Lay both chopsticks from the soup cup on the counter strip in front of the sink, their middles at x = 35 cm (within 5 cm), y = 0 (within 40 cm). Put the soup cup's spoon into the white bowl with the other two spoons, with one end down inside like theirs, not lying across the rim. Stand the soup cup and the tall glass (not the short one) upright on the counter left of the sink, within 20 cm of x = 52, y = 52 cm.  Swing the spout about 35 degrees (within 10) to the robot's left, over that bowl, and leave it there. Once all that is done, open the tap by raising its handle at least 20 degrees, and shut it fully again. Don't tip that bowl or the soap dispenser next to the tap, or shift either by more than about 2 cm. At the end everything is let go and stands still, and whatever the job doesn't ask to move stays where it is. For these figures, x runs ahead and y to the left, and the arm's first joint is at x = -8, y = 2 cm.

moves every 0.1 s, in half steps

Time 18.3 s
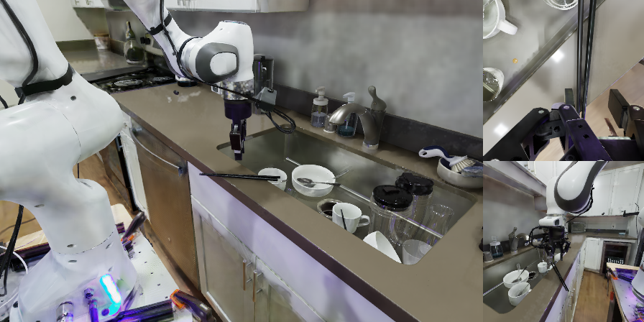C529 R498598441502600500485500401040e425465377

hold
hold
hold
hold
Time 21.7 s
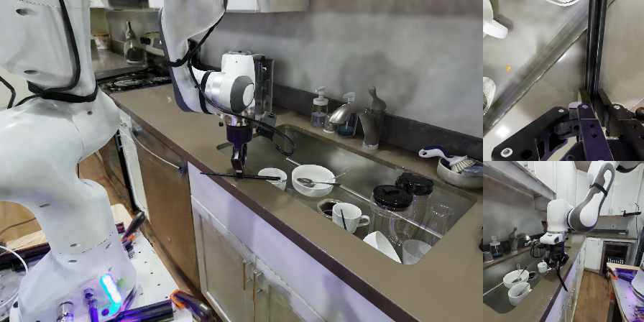C529 R498615442500600501482501402012e461470365

R496454498
R500452493496496498490
R503456486491496493490
R502470480489494493490
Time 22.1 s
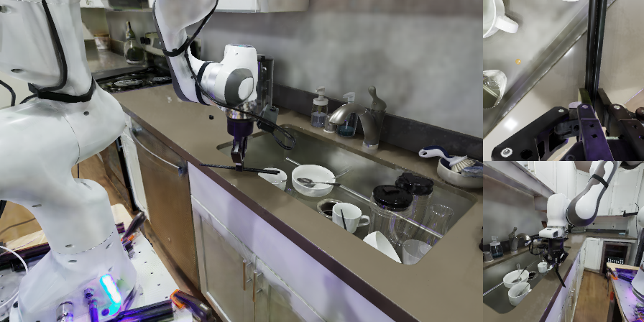C529 R497610444498600504481504402012e457468364

R500480481489494493490
R500488481490496495490
R499490482492496495490
R500492484493496497490
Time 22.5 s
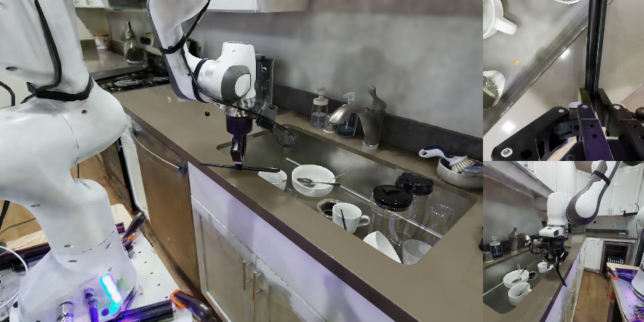C529 R497609443499600503482503402012e453467365

R501492486493496497490
R503492489493496497490
R501494495493498497490
R501496497
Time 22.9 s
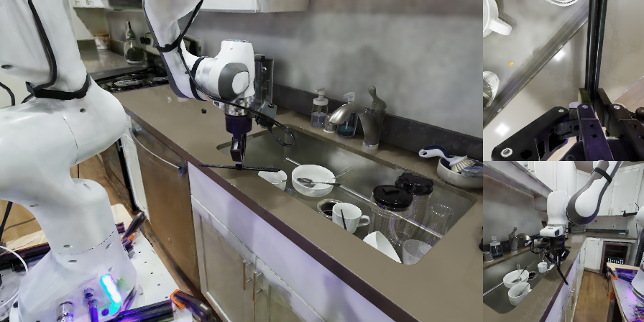C529 R498608441500600500484500401012e450466366

hold
R499498503
R499500505
R497500507
R497500507
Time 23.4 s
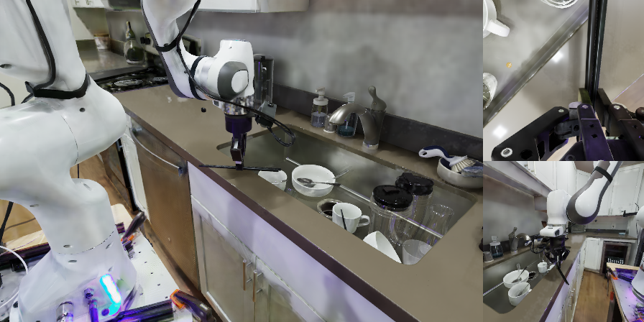C529 R498608441501600499484499401012e449466367

R499500505
R500500504
hold
hold
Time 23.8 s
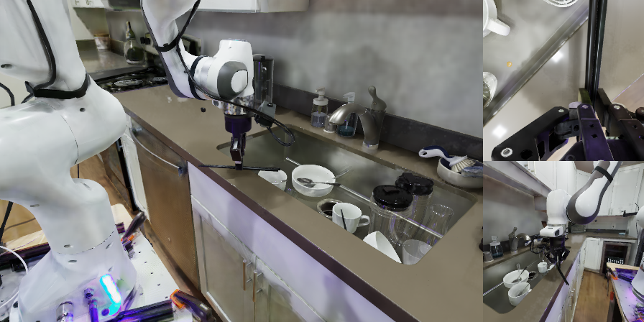C529 R497608441501600499484499401012e449466367

hold
hold
hold
hold
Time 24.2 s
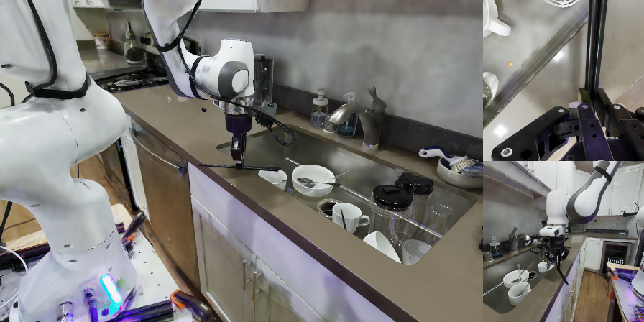C529 R498608441501600499484499401012e450466367

hold
hold
hold
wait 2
R498500501500506500490
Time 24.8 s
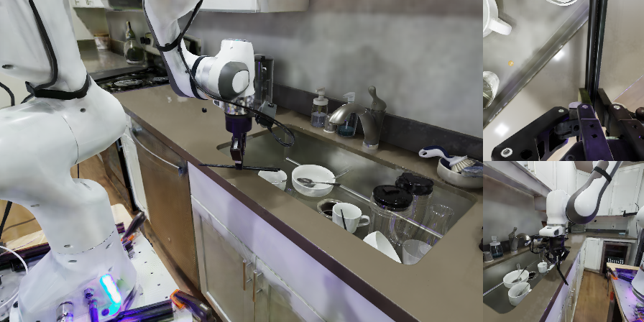C529 R497608442500600500483500401012e450466367

R496502505500514500490
R490504515502534499490
R484506524502552499490
R477510532502570499490
